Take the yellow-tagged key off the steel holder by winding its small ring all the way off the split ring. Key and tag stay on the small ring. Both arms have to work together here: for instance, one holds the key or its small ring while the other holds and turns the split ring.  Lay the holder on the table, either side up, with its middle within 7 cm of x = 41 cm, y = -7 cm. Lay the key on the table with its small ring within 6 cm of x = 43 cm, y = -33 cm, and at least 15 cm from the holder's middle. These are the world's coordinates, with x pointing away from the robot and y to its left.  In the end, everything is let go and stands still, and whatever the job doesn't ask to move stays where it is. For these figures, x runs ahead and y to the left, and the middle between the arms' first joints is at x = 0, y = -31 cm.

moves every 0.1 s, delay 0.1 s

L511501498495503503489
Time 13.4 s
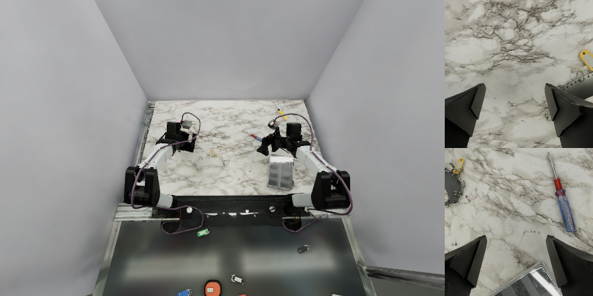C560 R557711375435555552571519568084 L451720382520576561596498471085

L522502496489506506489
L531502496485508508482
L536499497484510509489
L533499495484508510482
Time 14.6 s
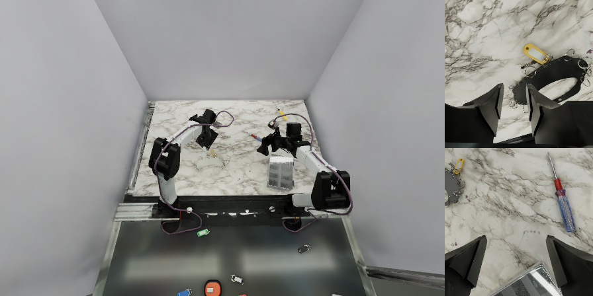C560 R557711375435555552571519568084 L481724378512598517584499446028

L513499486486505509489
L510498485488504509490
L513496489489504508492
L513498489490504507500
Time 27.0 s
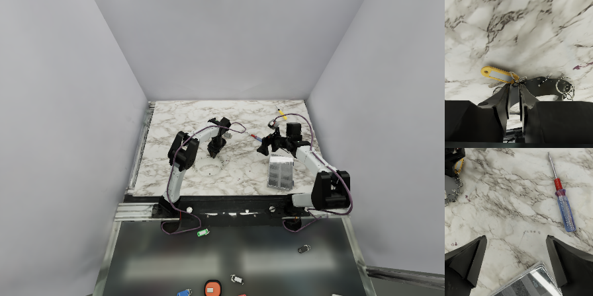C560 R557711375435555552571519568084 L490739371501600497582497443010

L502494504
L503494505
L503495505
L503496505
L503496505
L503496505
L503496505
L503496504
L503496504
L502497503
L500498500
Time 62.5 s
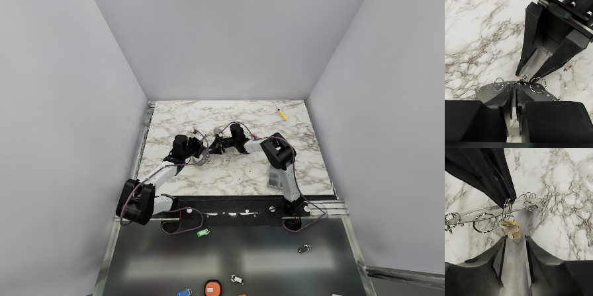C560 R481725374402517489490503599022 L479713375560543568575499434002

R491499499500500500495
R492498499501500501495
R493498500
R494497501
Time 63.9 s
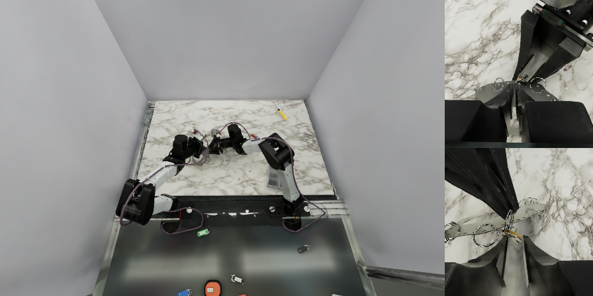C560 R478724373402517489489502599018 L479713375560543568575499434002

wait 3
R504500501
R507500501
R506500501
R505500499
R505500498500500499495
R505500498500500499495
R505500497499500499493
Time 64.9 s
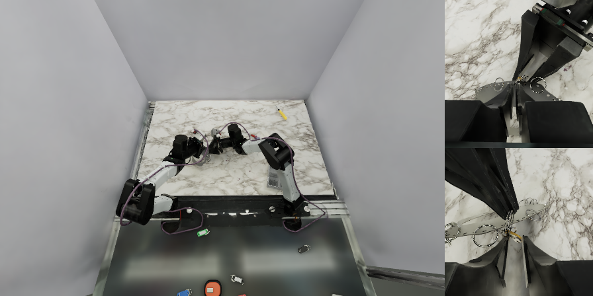C560 R478724373402517489489502599015 L479713375560543568575499434002

R504500497
R503500496
R502500496
R502500496
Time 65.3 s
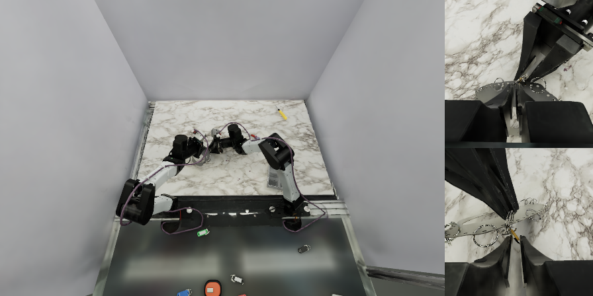C560 R478724373402517489489502599009 L479713375560543568575499434002

R501500496
R501500496
R502501496
R502500497
R502501497
R502500497
R502500497
R502499498
R501498499
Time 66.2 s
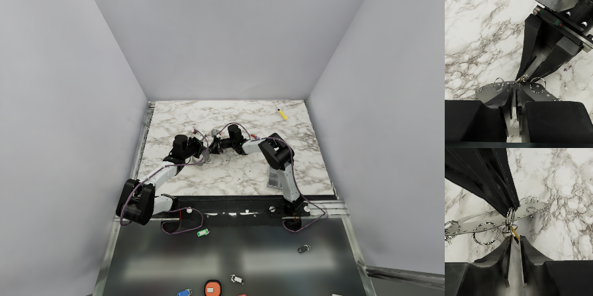C560 R479725373402517490490502599009 L479713375560543568575499434002

R501496499
R500496499
R500497499
hold
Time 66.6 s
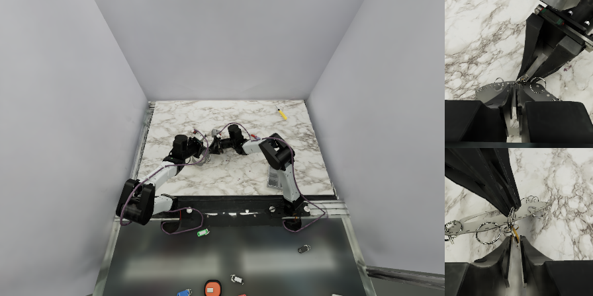C560 R479725373402518490490503599009 L479713375560543568575499434002

hold
hold
hold
R500501500500499500495
R500501500500500500495
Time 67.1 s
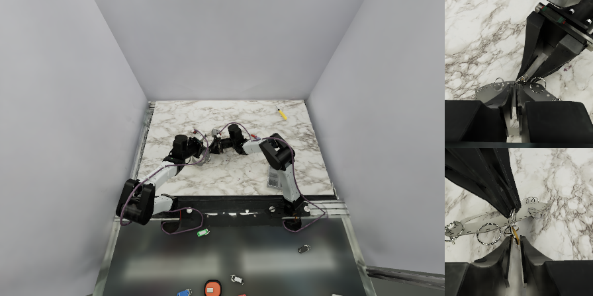C560 R479724373402517490490502599008 L479713375560543568576499434002

R500501500500499500495
hold
hold
hold
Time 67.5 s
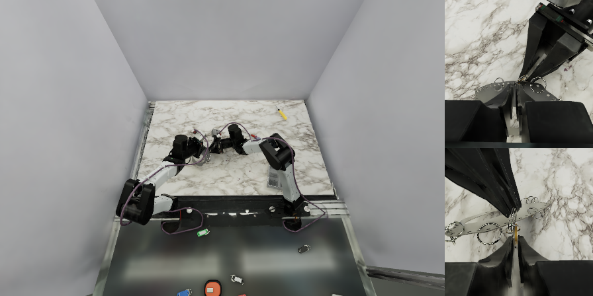C560 R479724373402518490490503599004 L478713375559544568576499435002

R499500500500499500508
hold
hold
hold
R499500500501500501508
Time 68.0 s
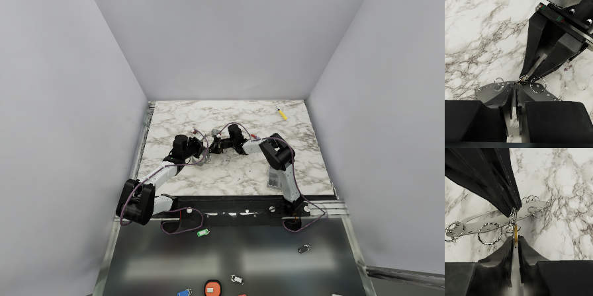C560 R479724372402518489490503599004 L478713375559544568576499435002

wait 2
R502498501
R505497501
R507495501
R508494499
R510493499
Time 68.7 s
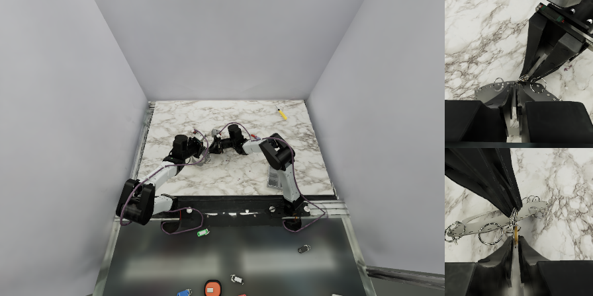C560 R479724372402518489489503599004 L478713375559544568576499435002

R513491500
R514490500
R514489500
R514490499
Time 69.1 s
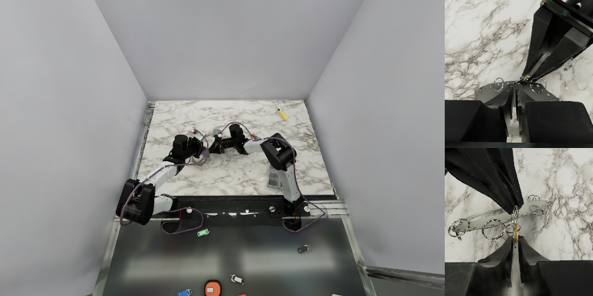C560 R481723372402517489489503599004 L478713375559544568576499435002

R515491498
R515492497
R515491497
R515491497
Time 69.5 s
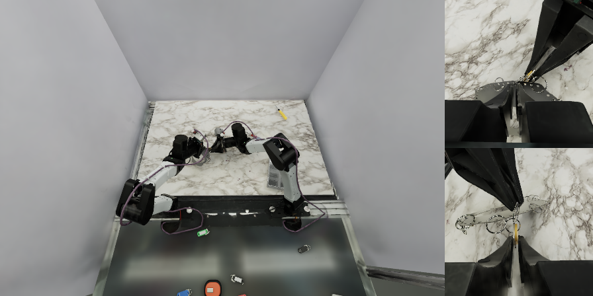C560 R484721372402517489489502599004 L478713375559544568576499435002

R515492496
R515493496
R516495496
R516495497
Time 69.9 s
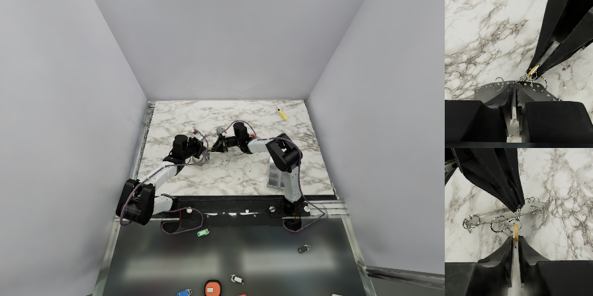C560 R486718372402516489489501599004 L479713374560543567575498434002

R517495498
R517494498 L498501502
R517493498 L497502501
R517492498 L496503501
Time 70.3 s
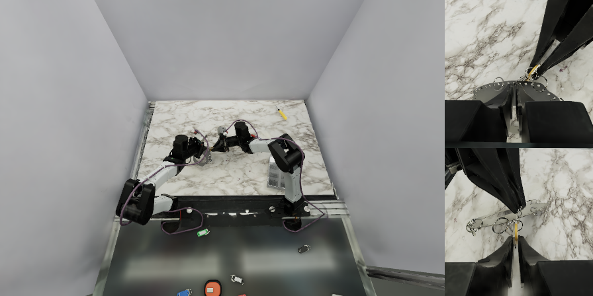C560 R487717371402516489489500599004 L480712374562542566574498432002

R517492498 L495504501
R518491499 L494505501499497501499
R519490499 L494505501499497502499
R518492499 L493506501499497502499
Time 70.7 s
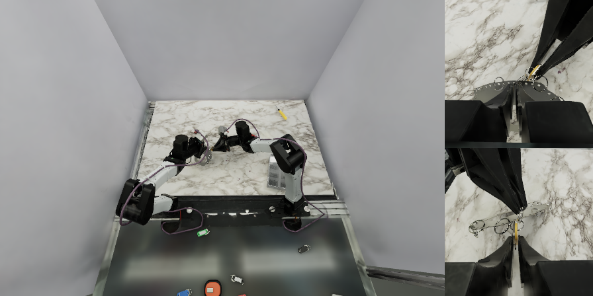C560 R488715371402517489489501599005 L481711374563541566573498432002

R516494499 L493507500499497502499
R512496498 L495506499
R510498496 L496506499
R510498497 L496505499
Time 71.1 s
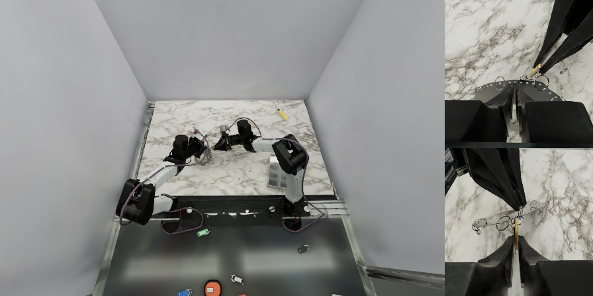C560 R490714372402517490490501599005 L480711375562541567574498433002

R510498497 L497504499
R509498498 L498502499
R505498498
R502501497 L501498501
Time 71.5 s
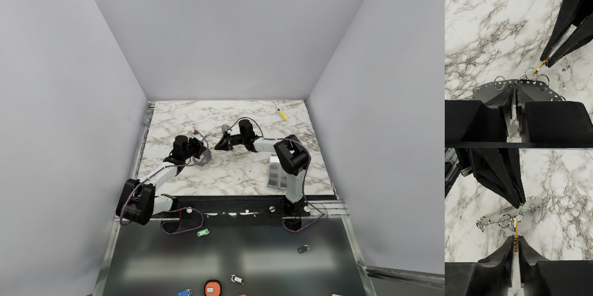C560 R492713372402517490490501599004 L479713374560543567575498434002

R502502497
R502502497 L501498501
R502502498 L501498501
R501502498 L500498501
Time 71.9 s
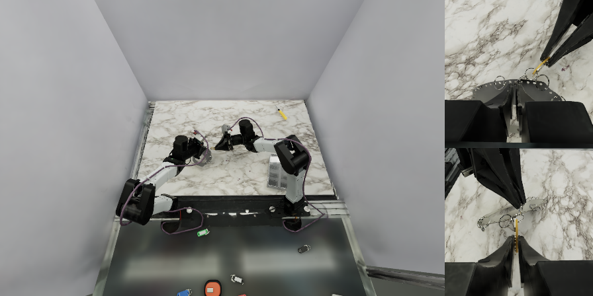C560 R492713371402517490490501599004 L479713374561543567575498434002

R501502498 L500498501
R501502498 L500498502
R500500498 L500498502
R498498498 L500498502
R497496498 L500498502
R496495498 L500498502
R496492498 L500498502
R495490499 L500498502
R495488499 L499498502
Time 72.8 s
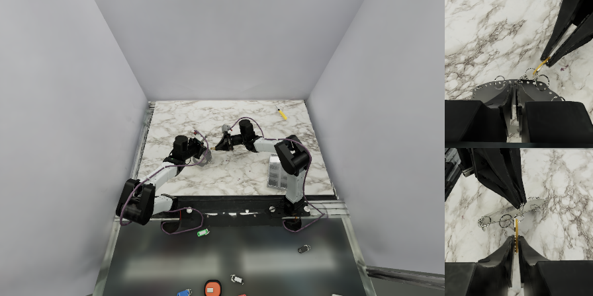C560 R492712371402517490490502599004 L480713374561543566574497433002

R494486500 L499498502
R493484501 L499498503
R492482501 L498498503
R491481501 L498498503
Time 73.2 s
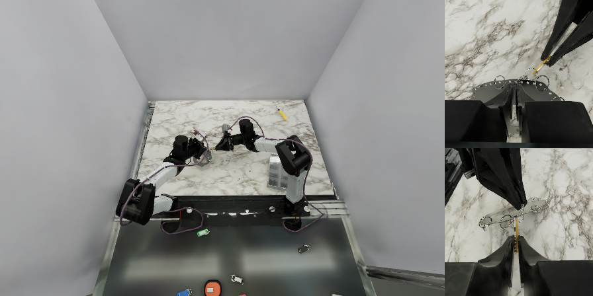C560 R493711370402518489490503599004 L480713373562542566574497433002

R490480501 L498499503
R489480501 L498498503
R488479502 L498498503
R487478502 L498498503
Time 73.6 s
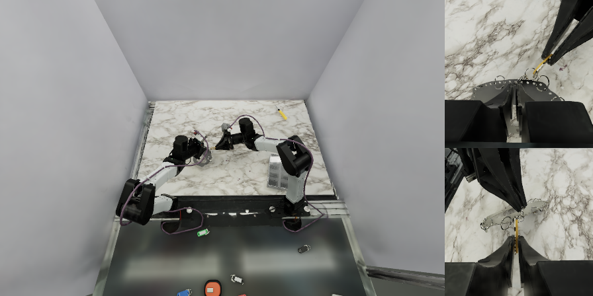C560 R493710371402518489490504599004 L480713373562542566574497433002

R486477502502499502500 L498498503
R484476502503500502500 L498498503
R484476502503500502500 L499498502
R483476502503500502500 L500499502
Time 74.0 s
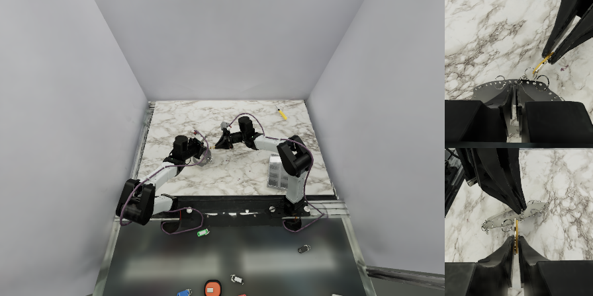C560 R492708371402519489490505599004 L480713374561543567575498433002

R483476503503500502500
R484477502503500503500
R485480502503500503500
R486481501503500503500
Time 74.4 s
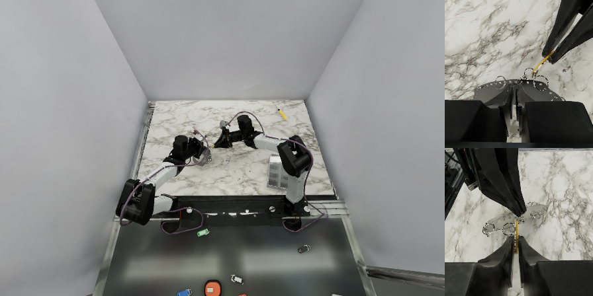C560 R491707372402519489490506599004 L479713374560542568575499434002

R487482501504500503500
R486482501504500503500
R486482501504500503500
R488483501504500503500 L502500499
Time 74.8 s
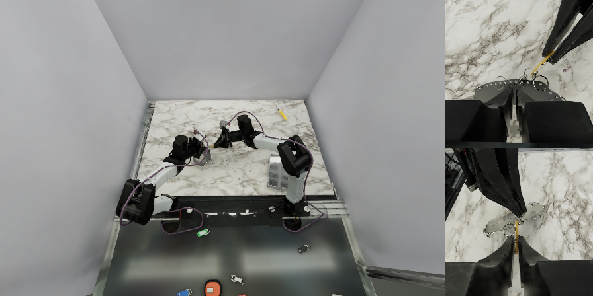C560 R490706372402519489490505599004 L479713375560542568575499434002

R492487501503500502500 L502500499
R496491501502500502500 L502500499
R497492501 L503500498
R498494500 L503500498
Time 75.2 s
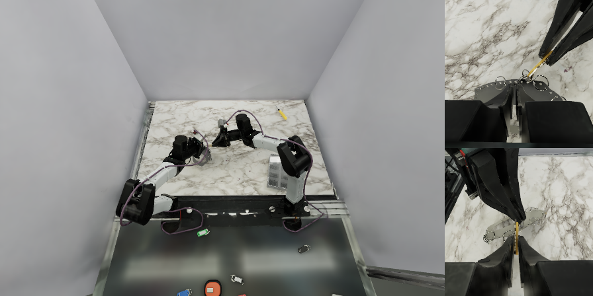C560 R488704372402518489490505599004 L479713375560542568576499435002

R498495500 L503500498
R498496500 L503500498
R499497501 L503500498
L503500498
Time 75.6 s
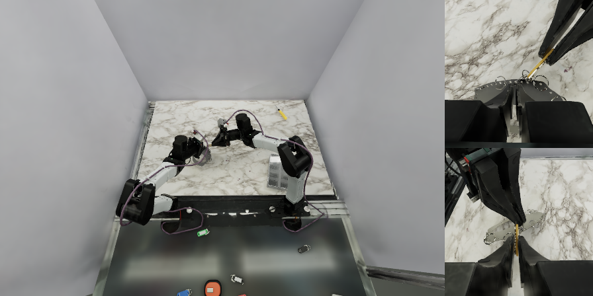C560 R488702372402517489490503599004 L479713375560542568576499435002

L502500498
R501504500 L502500498
R501504500 L502500498
R501504500 L502499499
